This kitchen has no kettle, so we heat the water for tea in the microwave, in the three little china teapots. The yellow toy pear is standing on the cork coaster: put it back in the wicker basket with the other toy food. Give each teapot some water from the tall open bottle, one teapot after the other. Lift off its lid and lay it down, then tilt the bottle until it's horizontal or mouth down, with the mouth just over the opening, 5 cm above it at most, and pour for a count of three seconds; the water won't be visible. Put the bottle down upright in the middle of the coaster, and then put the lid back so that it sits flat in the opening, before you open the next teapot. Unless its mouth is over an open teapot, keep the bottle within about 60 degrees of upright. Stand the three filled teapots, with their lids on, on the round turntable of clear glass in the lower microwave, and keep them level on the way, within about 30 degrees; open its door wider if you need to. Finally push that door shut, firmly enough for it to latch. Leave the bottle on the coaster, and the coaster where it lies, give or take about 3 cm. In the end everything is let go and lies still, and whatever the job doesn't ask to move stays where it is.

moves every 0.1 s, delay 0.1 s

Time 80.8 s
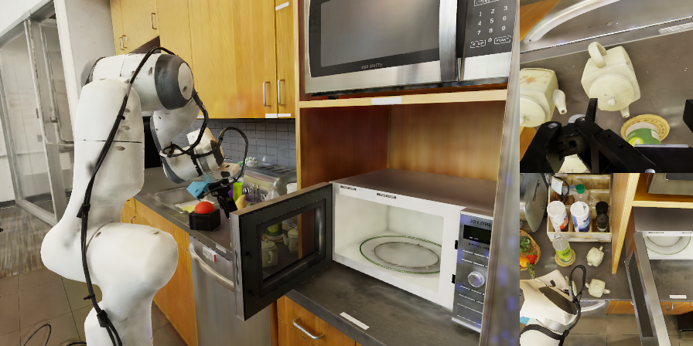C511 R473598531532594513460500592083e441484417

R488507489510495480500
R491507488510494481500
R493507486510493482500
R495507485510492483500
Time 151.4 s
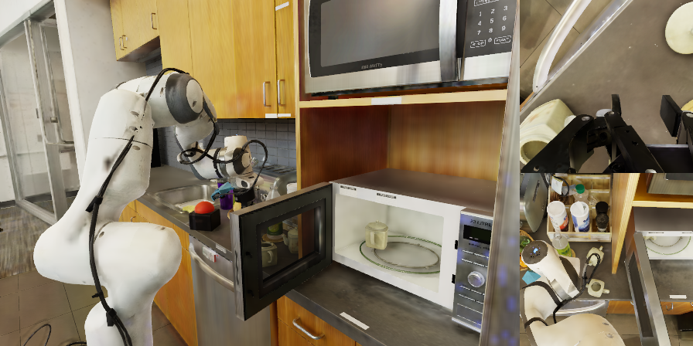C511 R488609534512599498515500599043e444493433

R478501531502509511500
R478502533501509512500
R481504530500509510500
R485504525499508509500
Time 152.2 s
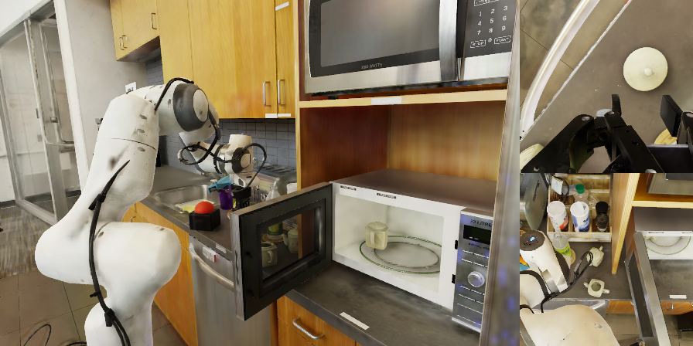C511 R479609546496600504526498596043e445497438

R491502512498505505500
R491502512498505505500
R492502512499505505500
R494502509498504504500
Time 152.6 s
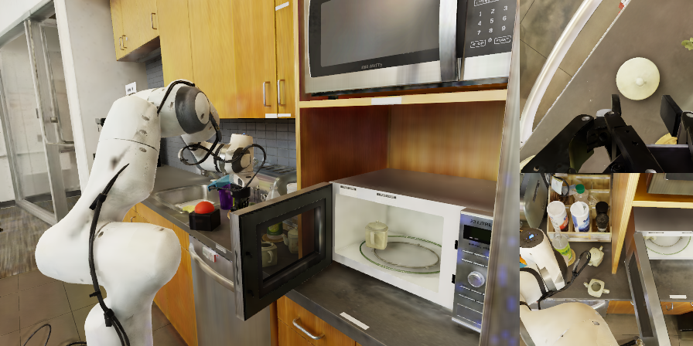C511 R477608548493600504529498596043e445499440

R495502507498504503500
R496502505498503502500
R496502504498503502500
R497502503498503502500
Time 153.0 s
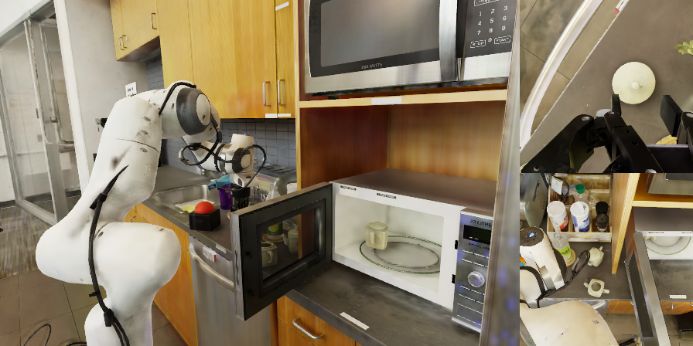C511 R476608549491599505530498595043e446499440

R497502503498503502500
R498502503498502501500
R499502503
R499501502
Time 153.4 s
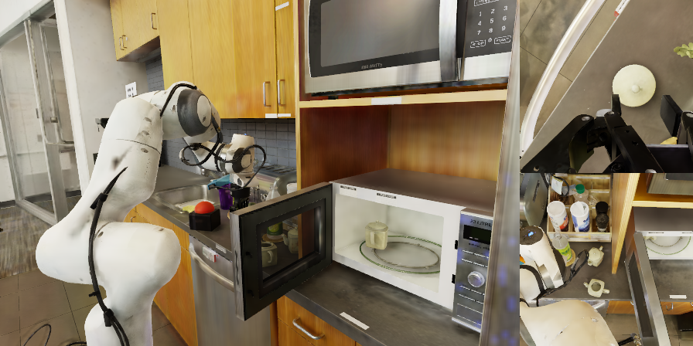C511 R475609550490599504532500595043e446500441

hold
hold
hold
hold
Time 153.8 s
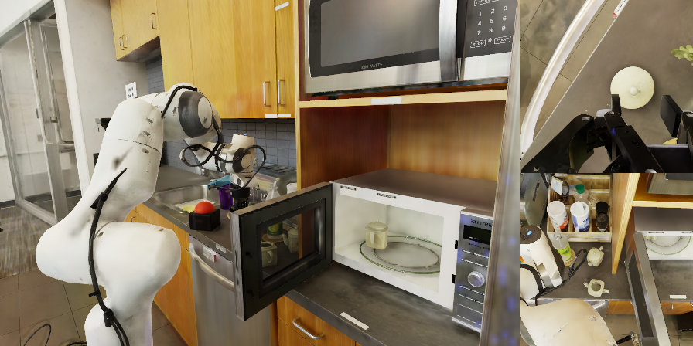C511 R475609550490599503533500594043e446501442

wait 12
R500512499
R499523500
R498531501
R498536504
R498533506
R499529507
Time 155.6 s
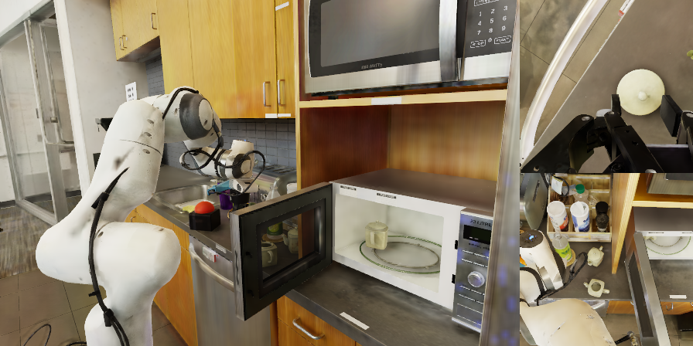C511 R474615549490599502533502594043e446502443

R500519507
R500512507
R500507507
R500505507
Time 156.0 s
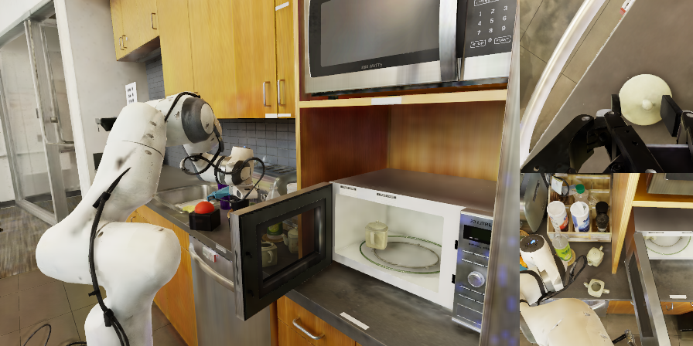C511 R474620549490599501533502594043e447504445

R501505507
R500505505
R500505504501500501460
R500503502501500501460
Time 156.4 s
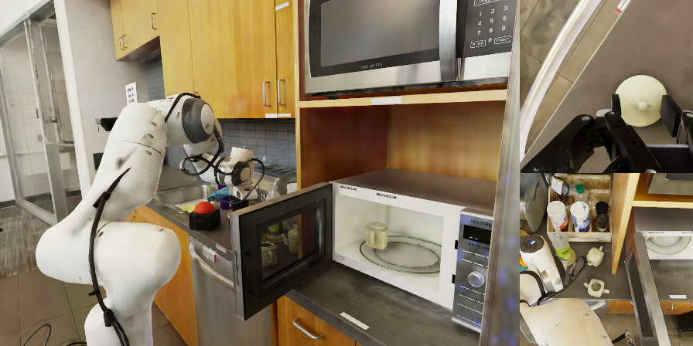C511 R474621550491600503533501594041e447505445

R500501502501500501460
R500499502500499501470
R500499501500499501479
R499499500500499500489
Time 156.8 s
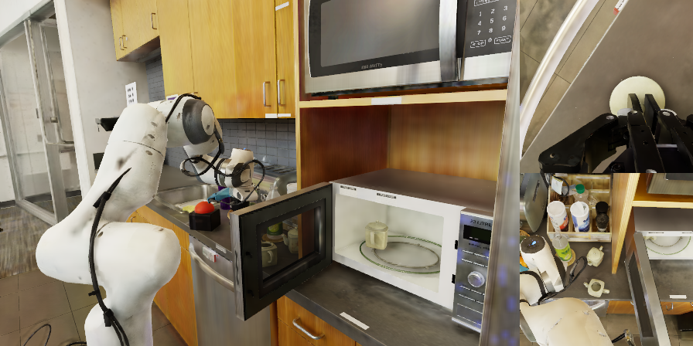C511 R474622551490599503533500594010e447505446

R499499500500500500490
R499499500500500500490
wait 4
R500482500
R500464500
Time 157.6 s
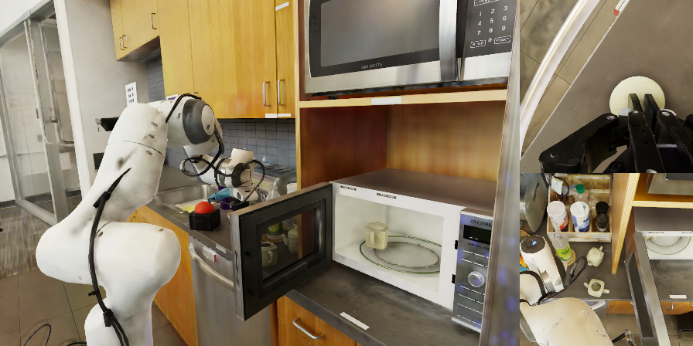C511 R474622551490599504532500595010e447505445

R501442498
R501426493
R509435478498499500490
R517452464
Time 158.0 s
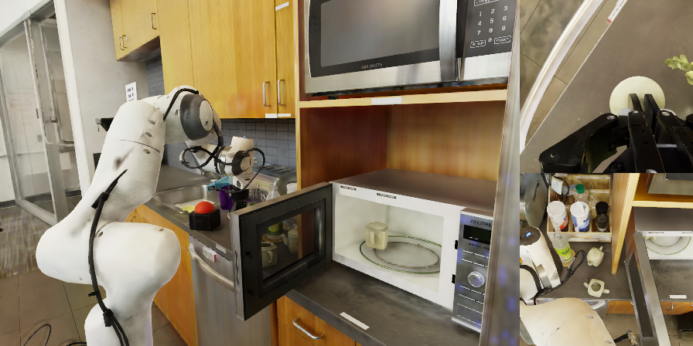C511 R474608553489599505531499595010e446501442

R523471453497498498490
R526488445497497498490
R526496441497496498490
R525499440497496498490
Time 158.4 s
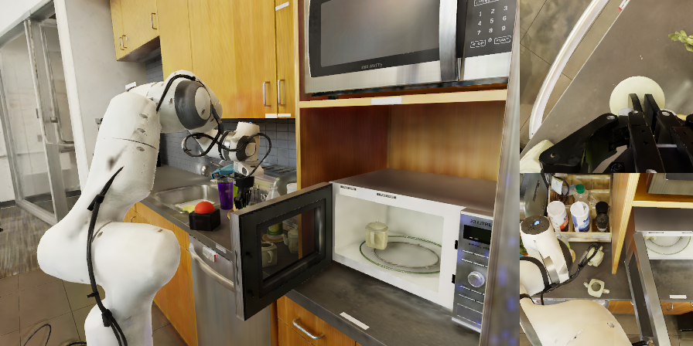C511 R480598545488599505530499595010e447495435

R518499452498497498490
R517498453499497497490
R518498452500497497490
R521499448500496497490
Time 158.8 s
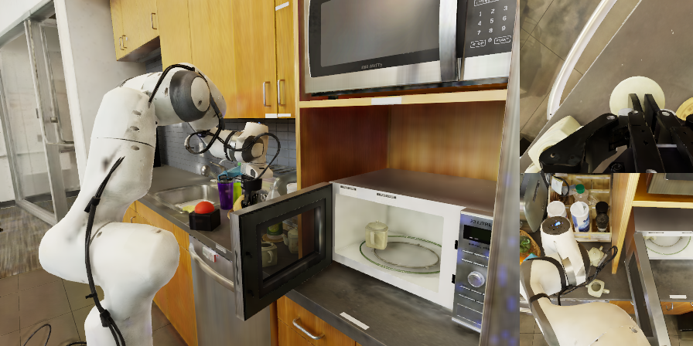C511 R486598533487599503528501596010e448491429

R518498456500497497490
R519498454500497497490
R518498456500497497490
R518498456500497497490
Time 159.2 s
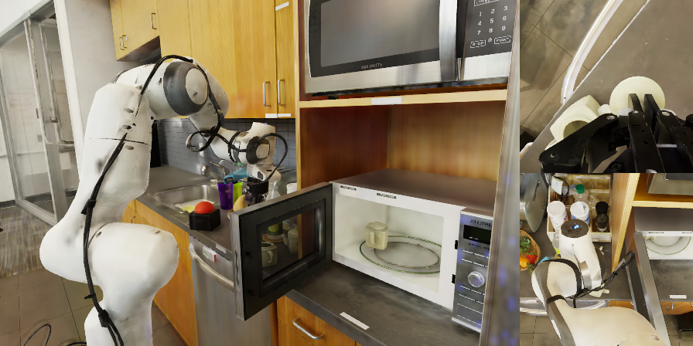C511 R492599523487599503525501597010e448488423

R517498459500497497490
R512498466500498497490
R510498471500498497490
R508498474500498497490
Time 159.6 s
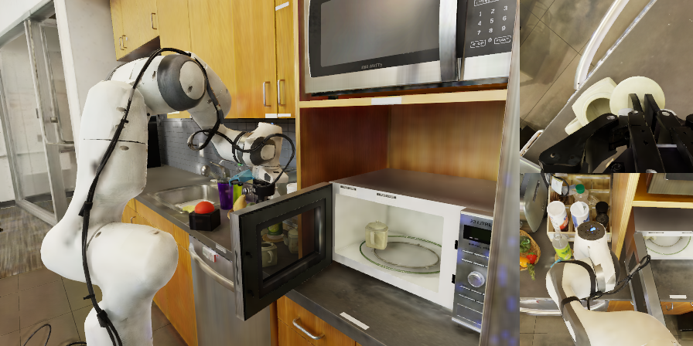C511 R496598514487599503523501597010e448485418

R507499476500498497490
R507499478500498497490
R507499479499499497490
R507499479
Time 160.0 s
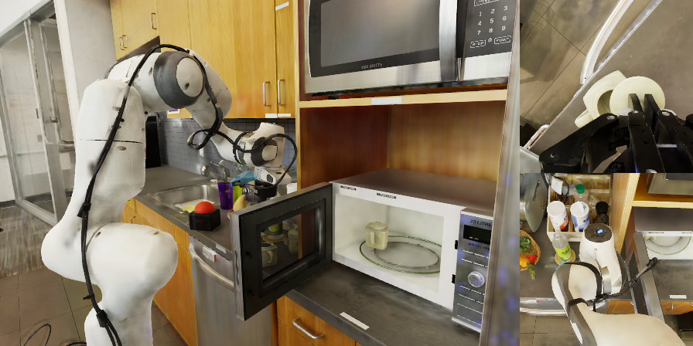C511 R498599511487599503522500598010e448484416

R508498480
R507498481500499498490
R506498483
R504498485
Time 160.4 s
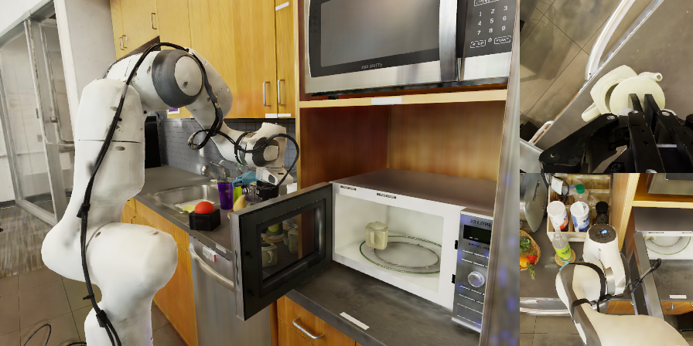C511 R499599508488599502521500598010e448484415

R502499488
R501499489
R501499490
R501499490
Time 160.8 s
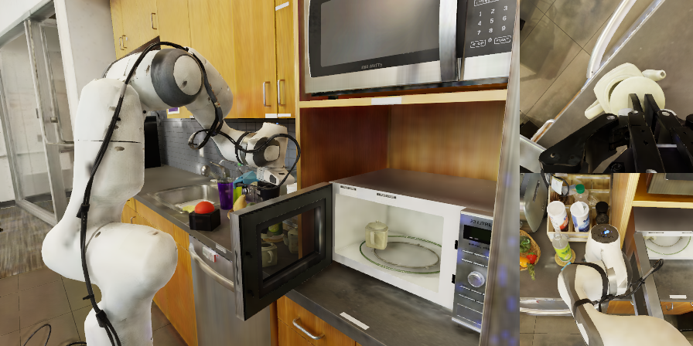C511 R500599507487599502521500598010e448484414

R501498491
R501498493
R500498496
hold
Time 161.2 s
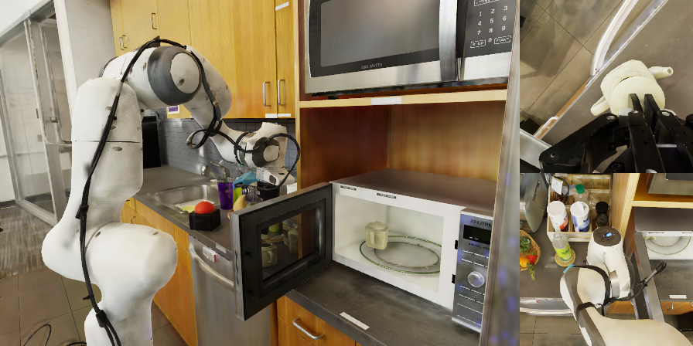C511 R500598505489599502521500598010e447483412

hold
R500501502
R500502503
R500502503
R501502502
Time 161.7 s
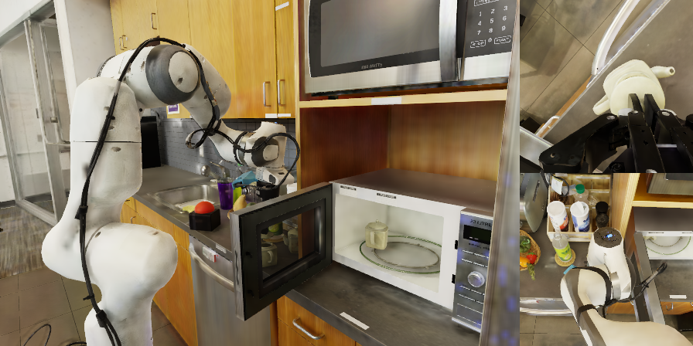C511 R500598504489599503520500598010e447482412

R501502502
R501502502
R501502502
R501502502
R501502502
R501501502
R501500502
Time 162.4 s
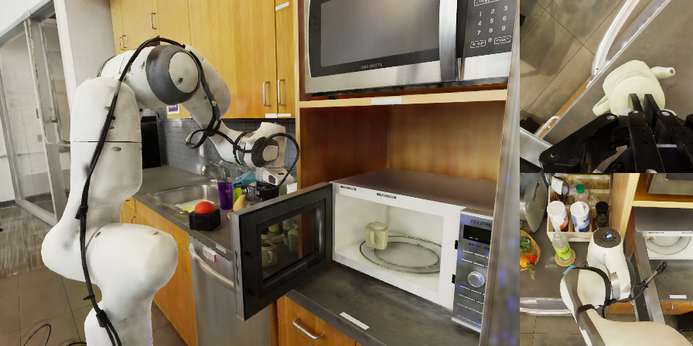C511 R500598504489599502520500598010e447483412

R501499502
R501499502
R501499501
hold
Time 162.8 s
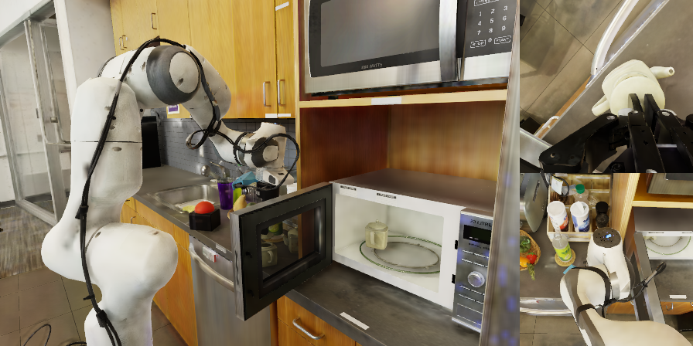C511 R500598505489599502521500598010e447483412

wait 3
R499506500
R499510500
R499513500
R499514501
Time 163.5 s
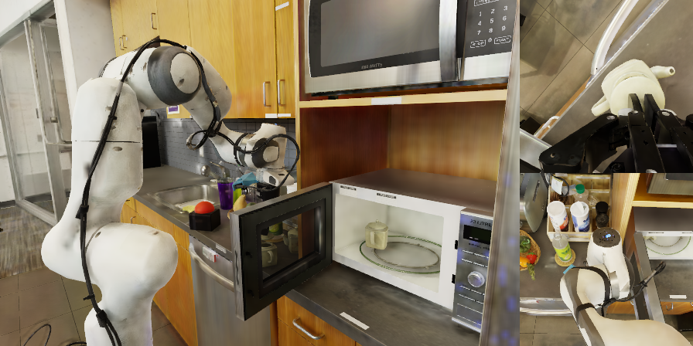C511 R500599505489599502521500598010e448483413

R499513501
R498510501
R498509501
R498508500
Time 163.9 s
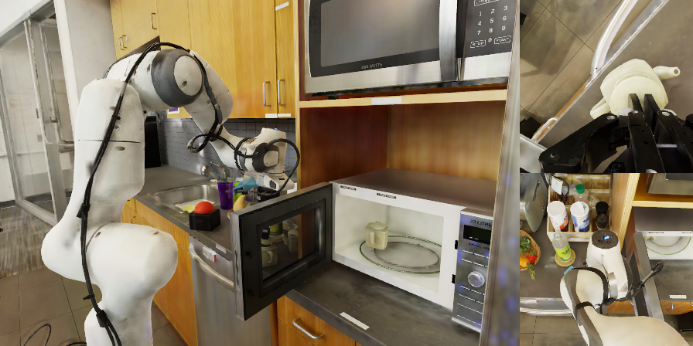C511 R501603505490599501521501598010e448484415

R497508500
R497508500
R497507500
R496505499
